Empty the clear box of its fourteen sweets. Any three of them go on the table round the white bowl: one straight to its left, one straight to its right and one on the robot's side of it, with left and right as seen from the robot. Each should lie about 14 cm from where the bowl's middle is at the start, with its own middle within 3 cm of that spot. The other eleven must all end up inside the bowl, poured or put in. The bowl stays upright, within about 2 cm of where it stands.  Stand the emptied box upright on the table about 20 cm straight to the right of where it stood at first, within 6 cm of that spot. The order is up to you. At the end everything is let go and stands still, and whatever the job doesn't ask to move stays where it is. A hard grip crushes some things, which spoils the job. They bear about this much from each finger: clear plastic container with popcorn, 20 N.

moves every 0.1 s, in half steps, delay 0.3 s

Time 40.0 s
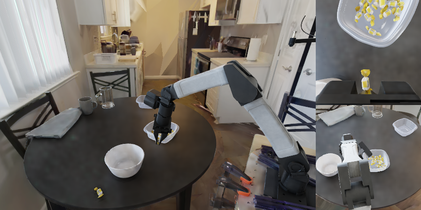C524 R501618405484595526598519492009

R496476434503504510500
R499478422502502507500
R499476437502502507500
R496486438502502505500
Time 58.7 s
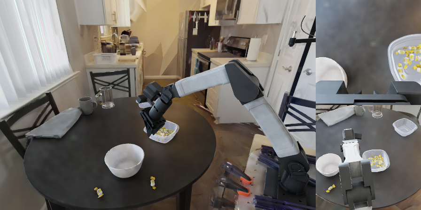C524 R495606421447577534568514572026

R559464562517496517507
R544474535513496511500
R543476538513496511500
R545474550516498513500
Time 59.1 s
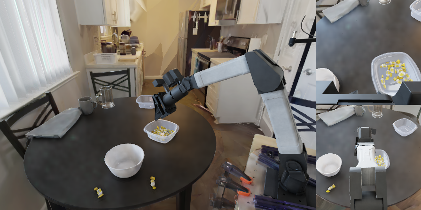C524 R503599434438567542567516573040

R552476564518498516500
R549480550513500510500
R549492545512500507500
R544502547514498508500
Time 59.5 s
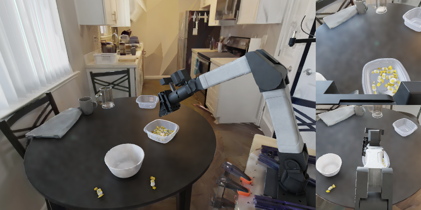C524 R508599443434560546565515574040

R546516553515498506500
R545524539508500501500
R545552537503500497500
R542572534501498496500
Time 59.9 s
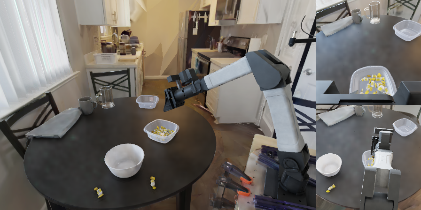C524 R513596454430550551564512576040

R542582536501498496500
R542572525
R535564516
R524554510
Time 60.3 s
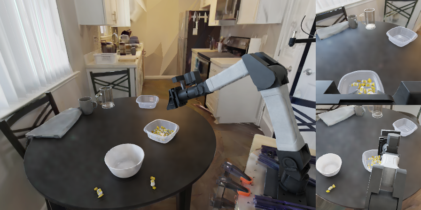C524 R518602462430547554565509576040

R521552506
R524552505
R525544503497500497500
R523536502
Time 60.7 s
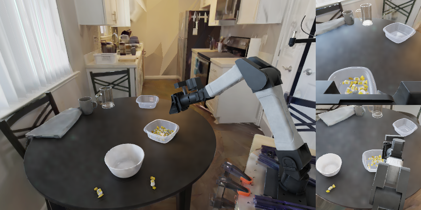C524 R521610466430548554564508576040

R521532502
R519530501
R519530501
R521530502497500497500
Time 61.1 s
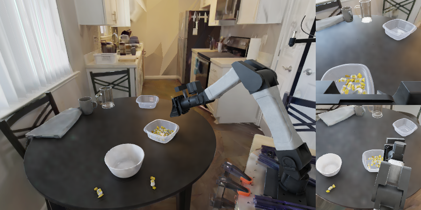C524 R522614467430548553564508577040

R519524501
R517516500
R515508500
R513506499
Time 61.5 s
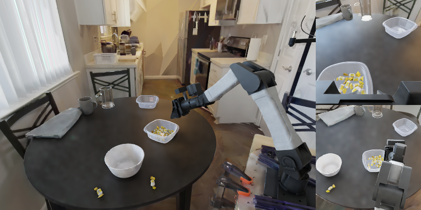C524 R523618468431549552563508577040

R513506499
R513506501
R513506499
R510506497
R506506496
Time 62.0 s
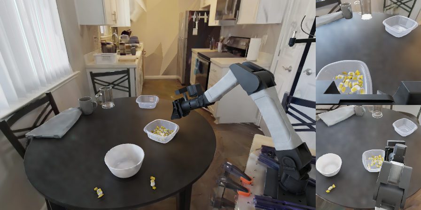C524 R523618468431549552563508577040

R501500496
hold
hold
R498496499
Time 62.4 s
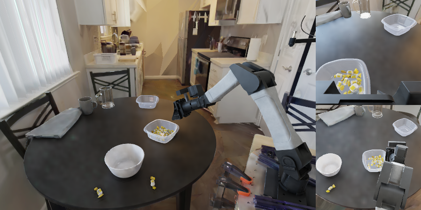C524 R524619468431550552564508576040

R498496499
R498494499
R500494500
R498494499
R498494499
R498494499
R497494501
R499494502
R497494501
R497494501
R499494502
R499494502
R499494502
R488484491493506502482
R477472482487510501482
R464462477477518499495
R448448479475526503506
R442440490477532504500
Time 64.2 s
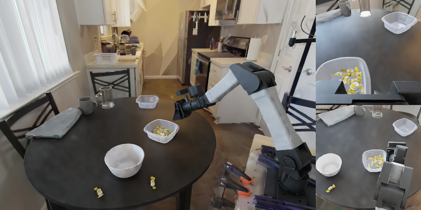C524 R525621465433554550565510575016

R446442494476536501500
R453454499477540499500
R455468499477544498500
R457492496474544494500
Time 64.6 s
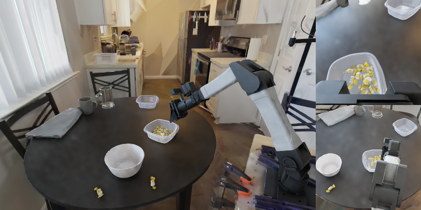C524 R517616458441567545573521565023

R459518490471546491500
R463546490471546486500
R470562488472546483500
R472568493477546482500
